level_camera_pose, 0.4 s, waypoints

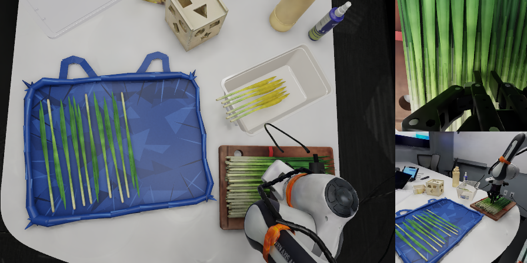R 329 785 -38, 0 100 -1, 1 -1 -100, 16. Camera 853, 15 97 17, 99 -15 0
R582696240500600499501499400016

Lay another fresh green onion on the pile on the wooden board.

R580688241500600499499499400019
